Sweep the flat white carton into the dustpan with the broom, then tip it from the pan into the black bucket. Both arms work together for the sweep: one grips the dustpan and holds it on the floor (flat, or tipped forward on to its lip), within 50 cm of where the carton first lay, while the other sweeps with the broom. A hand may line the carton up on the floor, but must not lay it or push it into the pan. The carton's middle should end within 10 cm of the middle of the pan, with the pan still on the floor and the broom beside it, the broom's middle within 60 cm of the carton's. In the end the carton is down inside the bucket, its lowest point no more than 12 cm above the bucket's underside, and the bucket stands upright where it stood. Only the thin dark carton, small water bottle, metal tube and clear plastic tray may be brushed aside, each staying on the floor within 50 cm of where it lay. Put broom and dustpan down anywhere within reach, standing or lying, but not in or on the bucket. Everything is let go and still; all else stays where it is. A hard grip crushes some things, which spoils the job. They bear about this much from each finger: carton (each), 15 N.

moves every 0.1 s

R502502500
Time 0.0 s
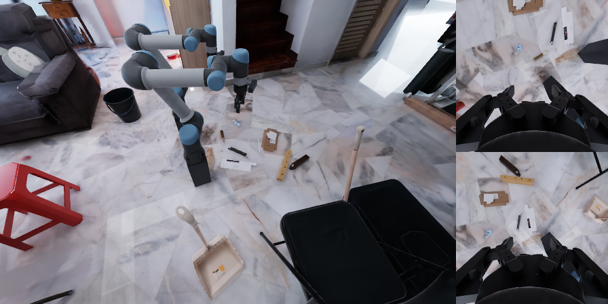C551 R517652453504600498465499406085 L469656571497600501461500408085

R507506501500496501500
R515514502501492503500
R525524504502487505500
R534535507503481507500
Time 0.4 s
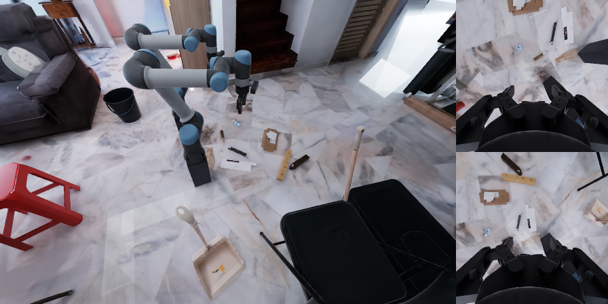C551 R519654453503600498469499405085 L469656571497600501461500408085

R543548509504476509500
R549561512505470511500
R554574514506466512500
R555587517508462513500
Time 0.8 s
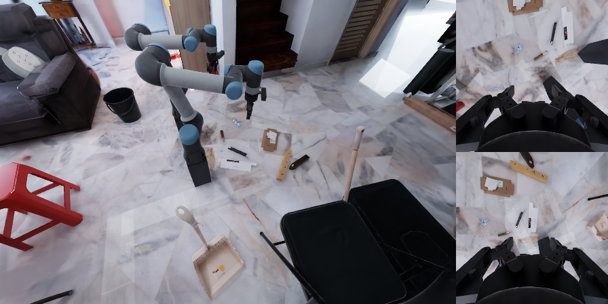C551 R531668456494600502493501400085 L469656571497600501461500408085

R554600519510459513500
R550613521511457514500
R543624523513455514500
R530599518511466511500
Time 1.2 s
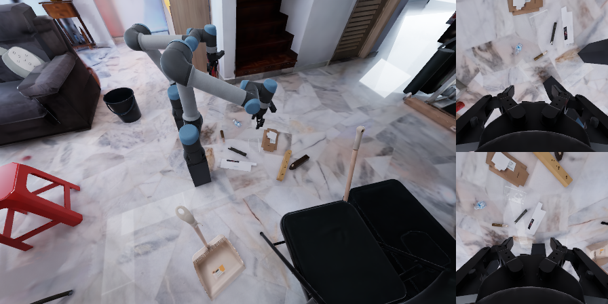C551 R544693461481598506527511404085 L469656571497600501461500408085

R523605519512465511500
R515612520514465511500
R508625522516462512500
R503602518513469509500
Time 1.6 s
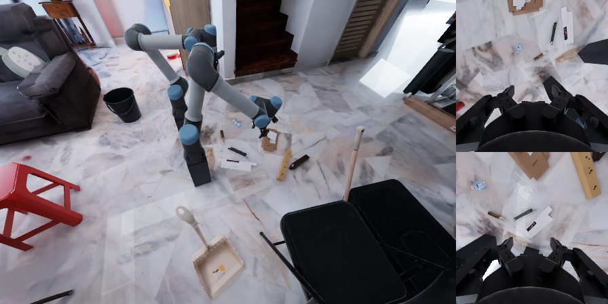C551 R549719465470595509551524418085 L469656571497600501461500408085

R495608519515468510500
R487611519516468510500
R478619520518467510500
R470623520519466510500
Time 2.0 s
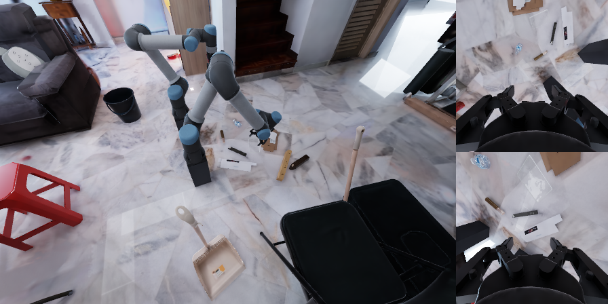C551 R547745469460591511568538438085 L469656571497600501461500408085

R473595516515474508500
R469591515515476507500
R466584513514478507500
R463581513514479507500
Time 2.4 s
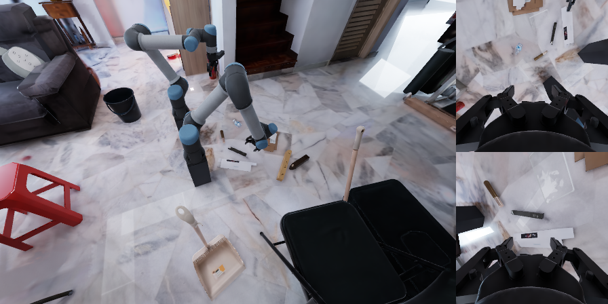C551 R540768473452586513577549459085 L469656571497600501461500408085

R463574511514480506500
R466563510512483505500
R473546507509488504500
R481530505506492503500
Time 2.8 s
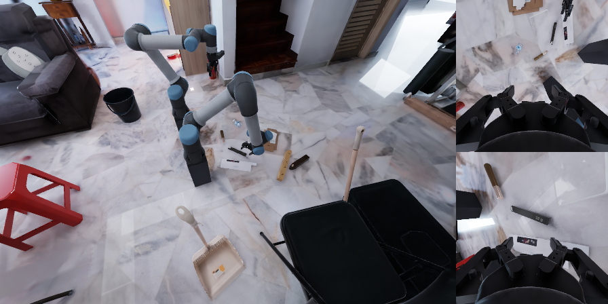C551 R533783475446583514579556476085 L469656571497600501461500408085

R487518503504496502500
R492510502502498501500
R495505501
R496503501
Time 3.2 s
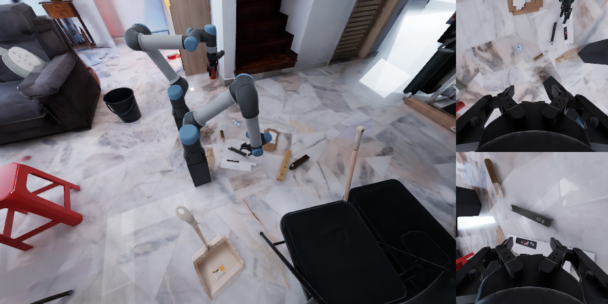C551 R531786476445582515580557479085 L469656571497600501461500408085

R496502501
R496502500
R497501500
R498500500
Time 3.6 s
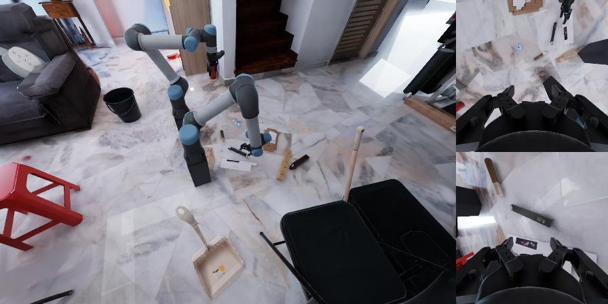C551 R530786476445582515579557479085 L469656571497600501461500408085

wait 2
L502502499
L507506498
L515514495500498500500
L525524492
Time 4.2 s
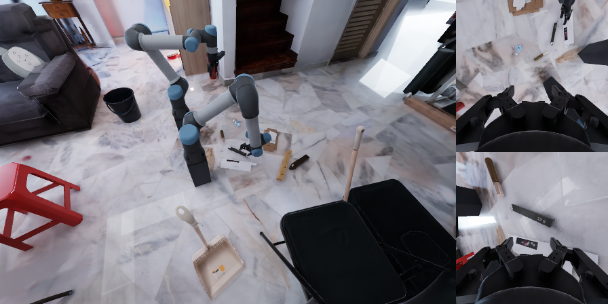C551 R530786476445582515579557479085 L471658570497600501462500408085

L535535488500496500500
L543546484500495500500
L550558480500493500500
L554569476500492499500
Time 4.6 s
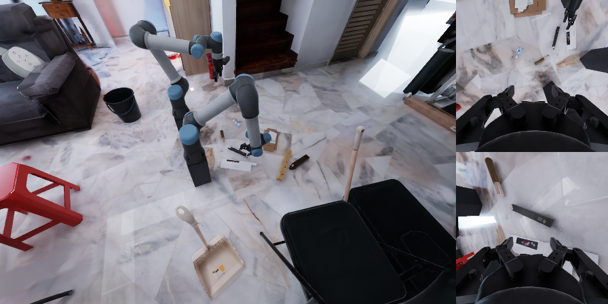C551 R530786476444582515579557479085 L480667567497600501466500406085

L556580472500491499500
L554590469500491499500
L550599466500490499500
L544607464500490500500
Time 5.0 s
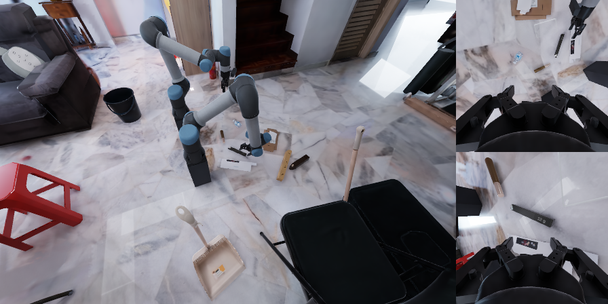C551 R530786476445582515579557479085 L494688560498600501473501404085

L536613463500489500500
L527617462500489500500
L517619462500488499500
L506618464500488499500
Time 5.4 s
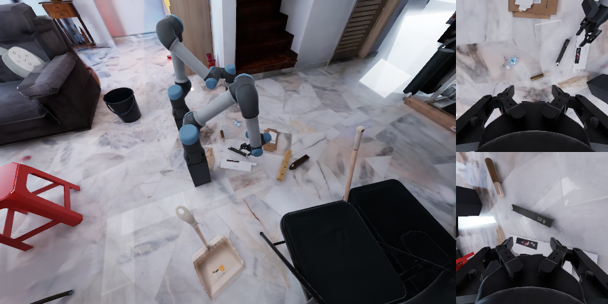C551 R530786476445582515579557479085 L502711553498600501481501402085

L495616466500488499500
L484612469500488499500
L475606473500488500500
L467599477500488500500
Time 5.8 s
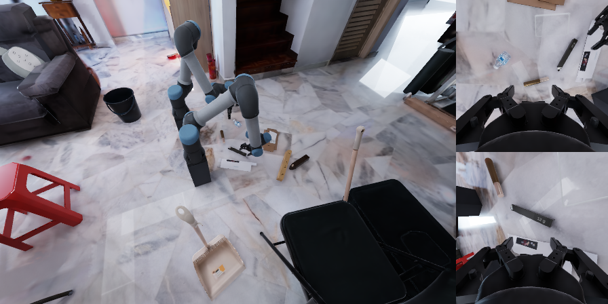C551 R530786476445582515579557479085 L500742544499600501492501400085

L461590482500488500500
L456581486500488500500
L453572489500489500500
L452562493500489500500
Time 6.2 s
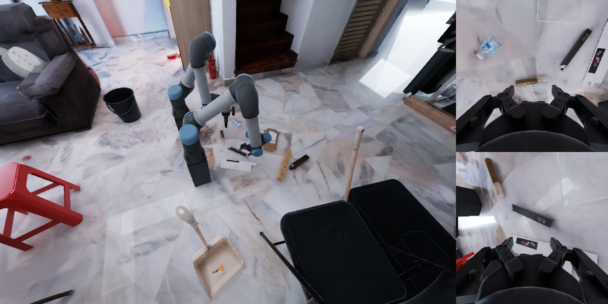C551 R530786476445582515579557479085 L491762540499600501502501400085

L453553495500490499500
L455544498499491499500
L458535500499492499500
L463528501499493500500
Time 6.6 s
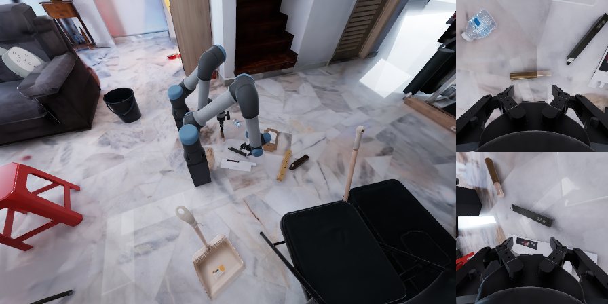C551 R530786476445582515579557479085 L481773539500600501509501400085

L468521502500494500500
L474516502500496500500
L481511501500497500500
L488507501
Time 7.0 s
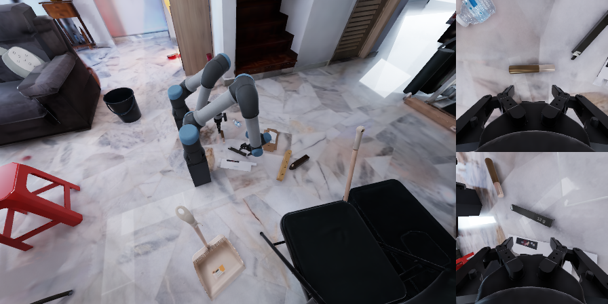C551 R530786476445582515579557479085 L474778539501600500514500401085

L493504501
L496502501
L497501500
L498501500
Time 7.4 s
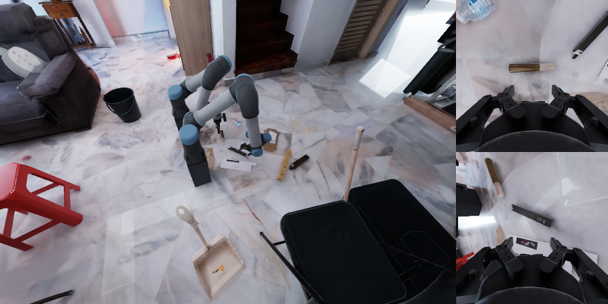C551 R530786476445582515579557479085 L473779540501600500514500401085

hold
hold
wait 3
R500504500 L500503500
R499507500 L500506500
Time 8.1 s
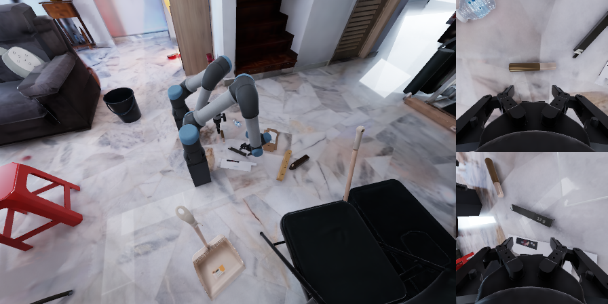C551 R530786476445582515579557479085 L472779540500600500514500401085

R499512500 L500511501
R498516500 L500516501
R498519500 L501519501
R498521500500501501500 L501521501
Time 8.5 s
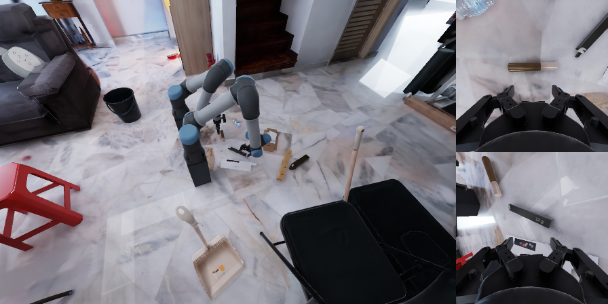C551 R530789476445582515579557479085 L472782540500600500514500401085

R498522500 L501522501
R498523501 L501523501
R498523501 L501523501
R498523500 L501523501
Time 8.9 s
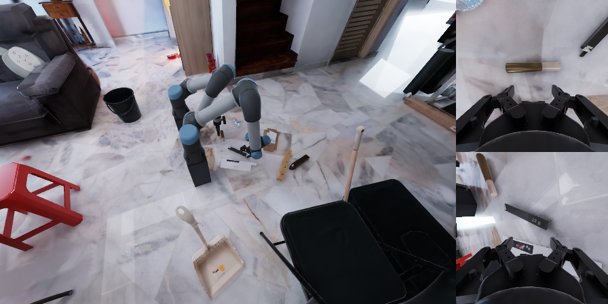C551 R530794476445582515579557479085 L472788540500600500514500401085

R498521500 L501523501
R499519500 L501523501
R499516500 L501523501
R499514500 L501524501
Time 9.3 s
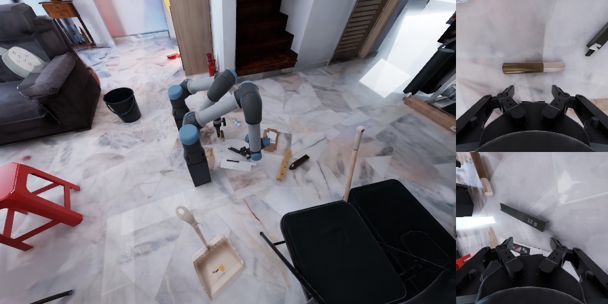C551 R530799476445582515579557479085 L471793540500600500514500401085

R499510497500502500500 L501524501
R500507493500504500500 L501524501
R501505488500507500500 L501524501
R501503483500510500500 L501523501
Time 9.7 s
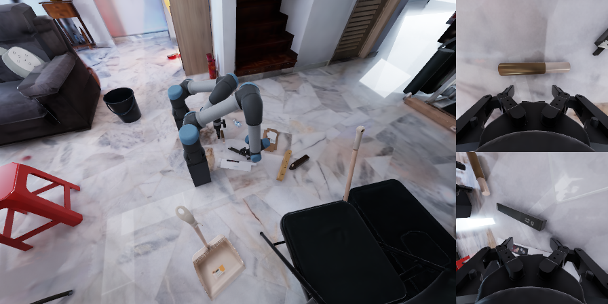C551 R531800475445582516579557477085 L471799540500600500514500401085

R501503480500512501500 L502521501
R500502478500513501500 L502519500
R500502477500514501500 L502516500
R499501477500514501500 L502513500
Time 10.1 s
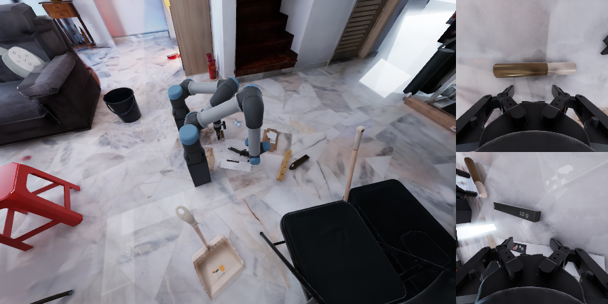C551 R531801470447582522576557469085 L471803541500600500514500401085

R498501476500514501500 L505509501
R498501476500514500500 L509506501
R498501476501514500500 L514504502
R498501476501514500500 L519502503
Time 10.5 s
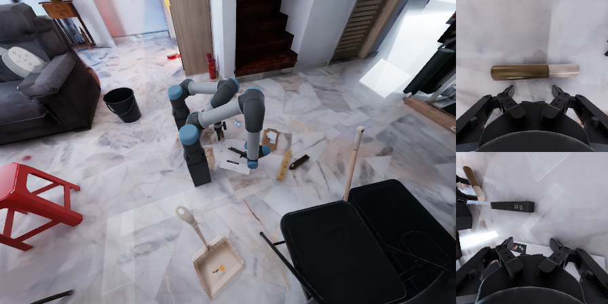C551 R531801464450582527572557461085 L472805541500600500514500401085

R497500477501514500500 L522501504
R496500477500514501500 L525500505
R495500477500514501500 L526499506
R495500477500514501500 L527499507
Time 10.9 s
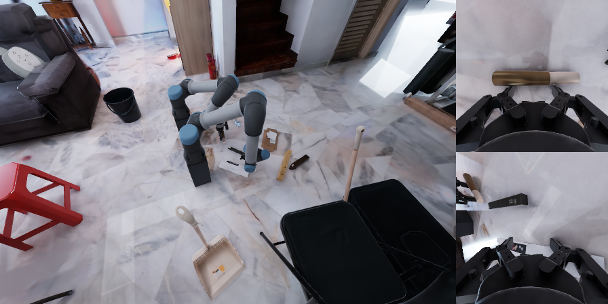C551 R531801459453582532568557454085 L476806542500600501514501401085

R495500477500514500500 L527498507
R494500477500514500500 L527498507
R493500477500515500500 L527498507
R493500477500515500500 L527498508
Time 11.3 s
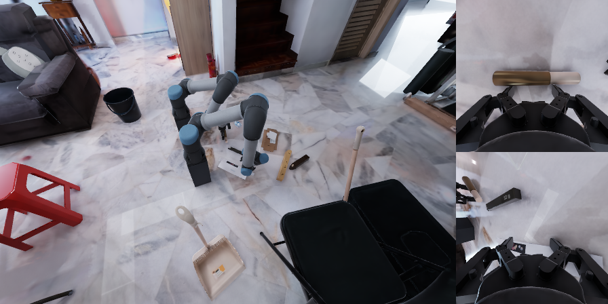C551 R530801453458582538562557445085 L482806544500600500514501401085

R492501478501515501500 L527498508
R491501478501514501500 L527498508
R490501478501514501500 L527498508
R489501479500514501500 L527498508
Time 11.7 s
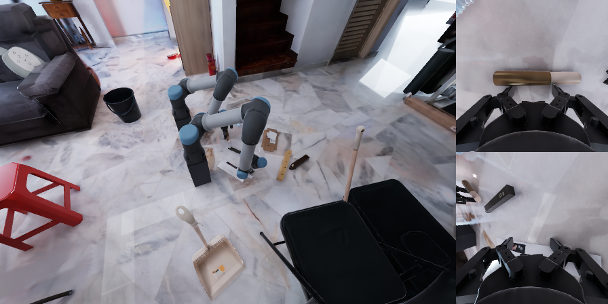C551 R529801447462582543555557439085 L488806546500600500514501401085

R488501479500514500500 L528498508
R487501480500514500500 L528498508
R487501480501514500500 L528498508
R486501480501514501500 L527498508
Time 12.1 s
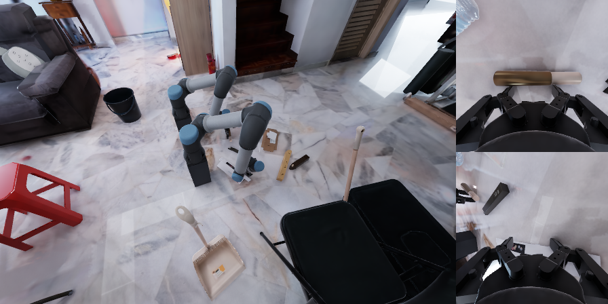C551 R527801442468582546548557433085 L493806548500600500514500401085

R486501481501514501500 L527498508
R485500481501514501500 L527498509
R485500482500514501500 L527498509
R484500482500514501500 L527497509
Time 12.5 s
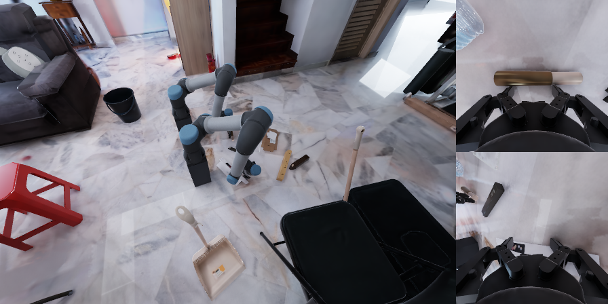C551 R524801437473582550540557428085 L499806550500600500514500401085

R483501482500514501500 L528497509
R483501483501514501500 L528497509
R482501483501514500500 L525497508
R482501484501514500500 L522497507
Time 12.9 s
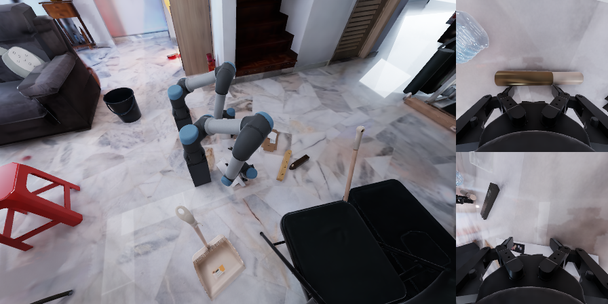C551 R521801433478582552533557424085 L504806552500600500514500401085

R482500484501514500500 L515494504
R481500485501514500500 L509491502
R481500486501514501500 L504486500
R481500486501514501500 L500482499
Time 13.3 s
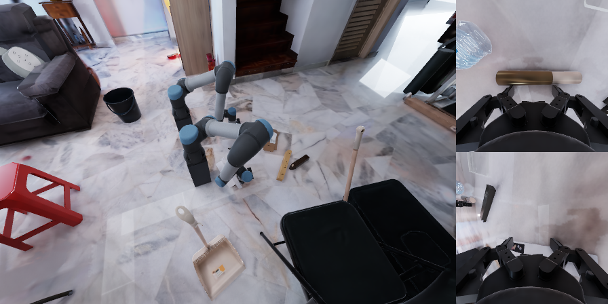C551 R517801428485582555523557421085 L506805552500600500514500401085

R480500487501514501500 L499478499
R480500487501514501500 L499476499
R479500488500514501500 L500475499
R479500488500514500500 L501474499
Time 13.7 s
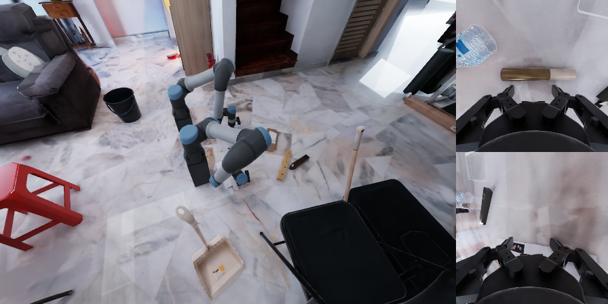C551 R513801424491582556514557419085 L505800552500600500514500401085

R478501489500514500500 L502474499
R478501489501514500500 L503473498
R480501491501513500500 L503476494500498500500
R483500493501511501500 L503478490500496500500
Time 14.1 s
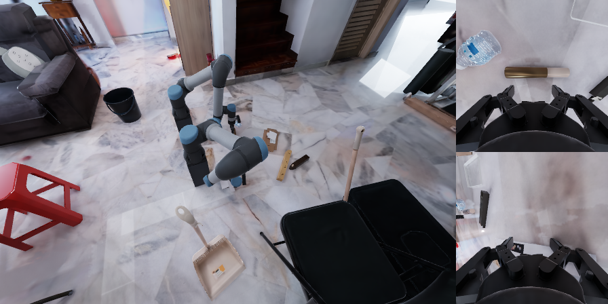C551 R508801421497582557505557418085 L505794552500600500515500401085

R489497497501507501500 L503483485500494500500
R494494500501503501500 L504488481500493500500
R498490503501500501500 L504492479500492499500
R501486504500498500500 L504494478500492499500
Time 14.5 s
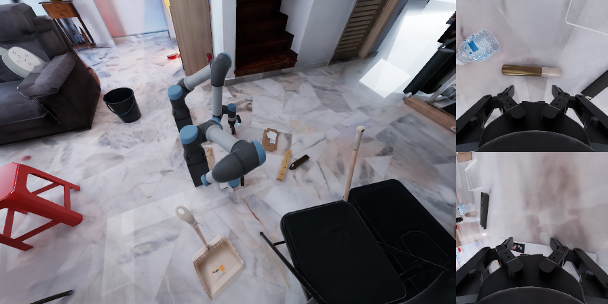C551 R506800420499582557502557418085 L505792548499600500520501402085

R502488504 L504496482500493499500
R502486503 L504496483500493499500
R501486502 L504497483500494499500
R500486502 L504497484500494499500
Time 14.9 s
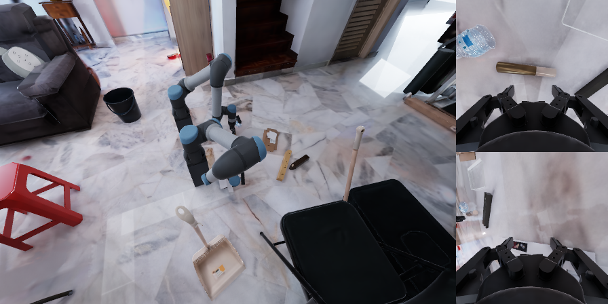C551 R507797421499582557503557418085 L506791544500600500526501403085

R500485502 L504497485500495499500
R499486502 L504497485500495500500
R499486502 L504497486500495500500
R499488502 L504497487500495499500
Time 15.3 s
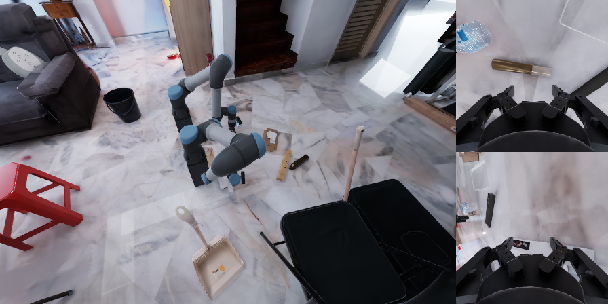C551 R507794421498582557503557418085 L506791541499600501530501404085

R499489501 L505497488500496499500
R499490501 L505497489500496499500
R499490501 L505497490500496499500
R499491501 L505497491500497499500
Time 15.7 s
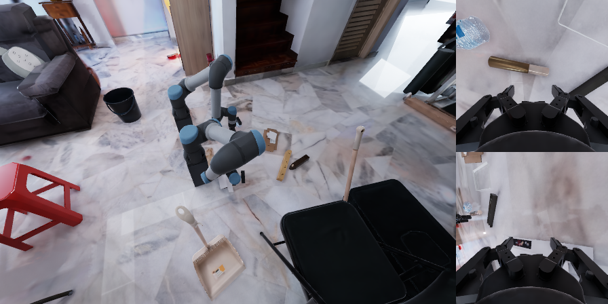C551 R507791421498582557503557418085 L506791538499600501533501406085

R499491501 L505497491499497499500
R500492501 L505497492
R500493501 L505497493
R499494501 L505497493500498499500
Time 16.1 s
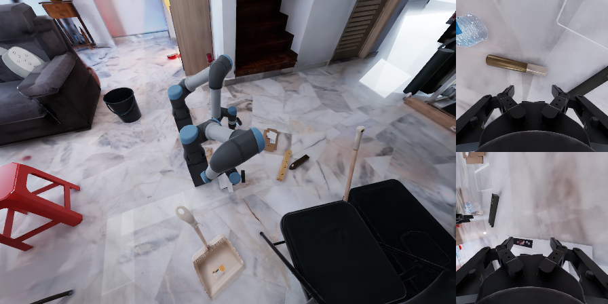C551 R507790421498582557503557418085 L506791536499600500535501406085

R499495502 L505497494
R499495502 L505497494
R499495502 L504497494500498499500
R499495501 L504496494
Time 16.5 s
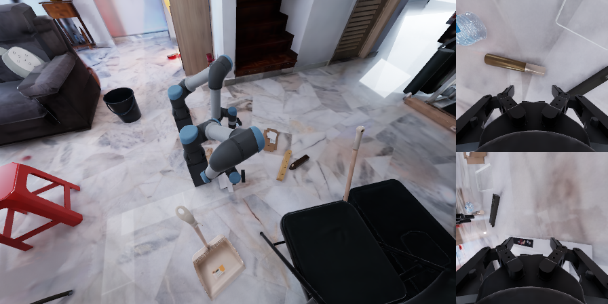C551 R507789421498582557503557418085 L506791535499600501536501407085

R499495501 L504496495
R499495501 L505496495500498499500
R499495501 L504497495
R499495501 L504497495
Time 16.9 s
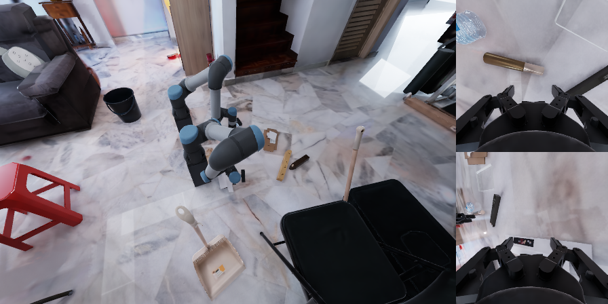C551 R507788421498582557503557418085 L506791534499600501538501407085

R499495501 L504497495500498499500
R500495501 L504497495
R500496501 L505497495
R499497501 L505497496
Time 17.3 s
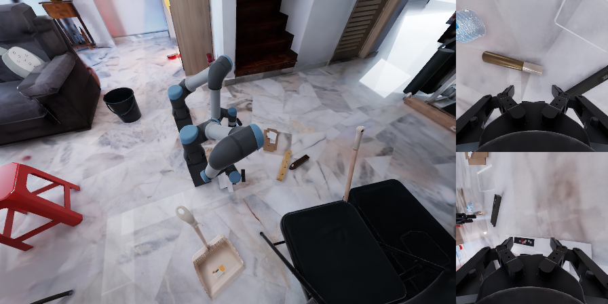C551 R507787421498582557503557418085 L506791533499600501539501408085

R499498502 L505497497
R499498502 L504497498
R499499502 L504497498
R500499501 L504497499
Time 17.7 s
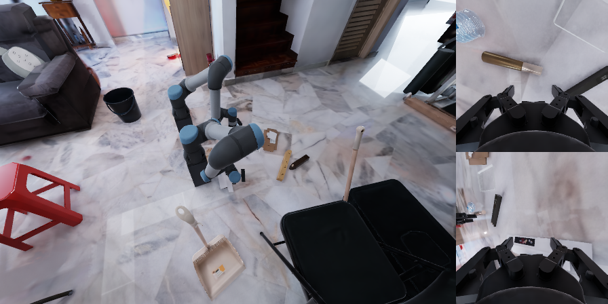C551 R507786421498582557503557418085 L507791533500600501539501408085

L503498499
L502499500
hold
hold
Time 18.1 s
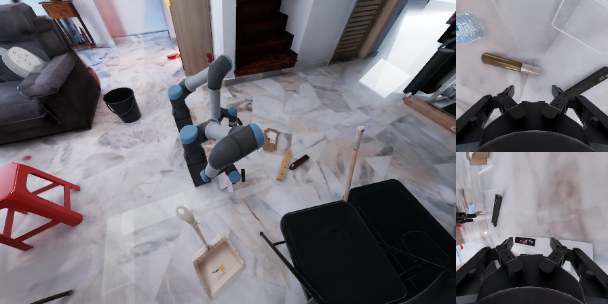C551 R507786421498582557503557418085 L507790532500600501539500408085

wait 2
R502499493498501500500
R507496473493506501500
R513489443486514501500
R518479406476523501500
R519464368467534501500
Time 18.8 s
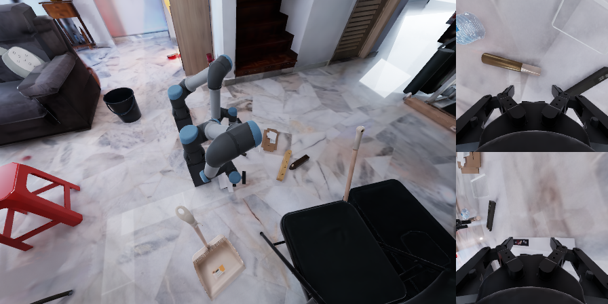C551 R510784410503587549494549413085 L508790532500600501539500408085

R515467387471529501500
R507451363466538500500
R502460397474529500500
R492440372468538499500
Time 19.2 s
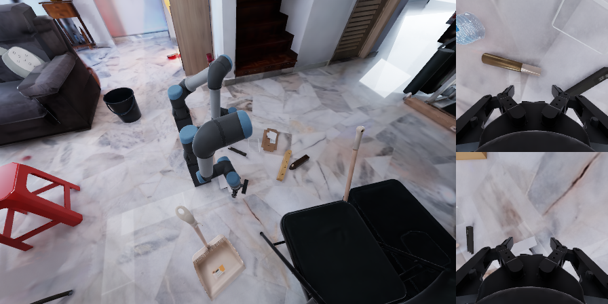C551 R513775381513597522469525408085 L508790533500600501539500408085

R491451401475530499500
R478427374467541497500
R480441403474532497500
R464414381467543495500
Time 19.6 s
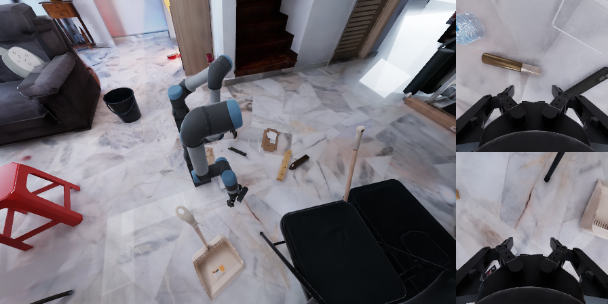C551 R510760354517598494444505418085 L507790533500600501539501408085

R469431409474533496500
R451404393467543493500
R459424420474533494500
R441399410467541491500
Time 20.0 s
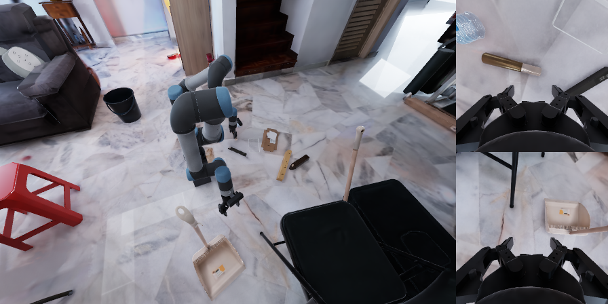C551 R501741330515593465421491440085 L507790533500600501539501408085

R452421434475532493500
R437400429469538490500
R451423449477529492500
R439407449472533490500
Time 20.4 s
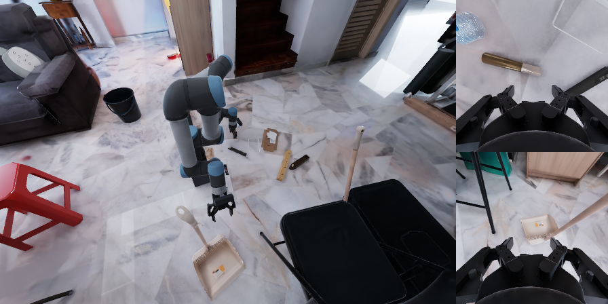C551 R489719313508581442406486468085 L507790533500600501539501408085

R434402455471534489500
R434402462471533489500
R444418472475527490500
R460443483483519493500
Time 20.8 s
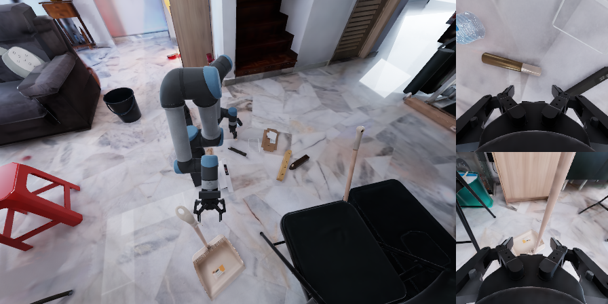C551 R475698303498565424401491495085 L507790533500600501539501408085

R475465491489511496500
R486482495494506498500
R492491498497503499500
R495496499
